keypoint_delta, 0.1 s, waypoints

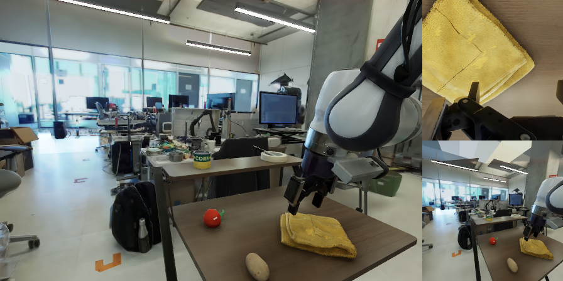R 252 261 494, -8 98 18, -89 1 -46, 89. Camera 361, 1 17 98, 100 -4 0

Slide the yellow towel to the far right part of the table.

R547505520499501504493499496
